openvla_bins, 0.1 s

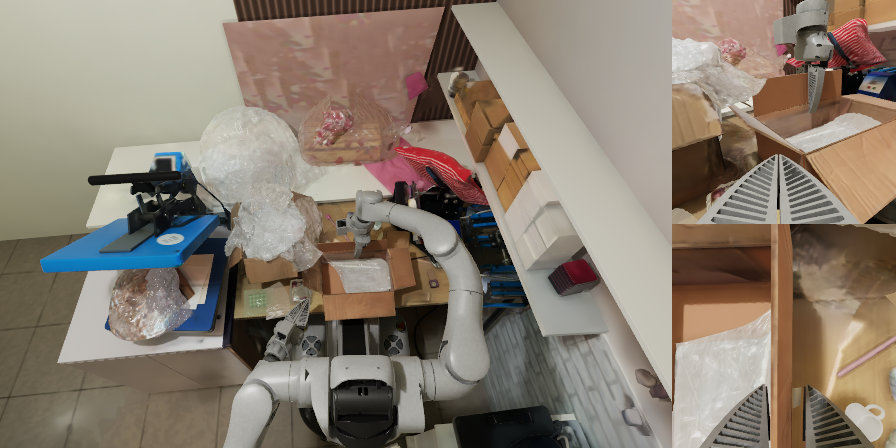R 81 110 1444, -7 56 82, -5 -83 56, 35. L -107 287 1295, 39 -60 70, 91 38 -17, 0. Camera 1359, -3 -56 -83

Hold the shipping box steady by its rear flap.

128 129 130 128 128 128 74 128 128 128 128 128 129 0
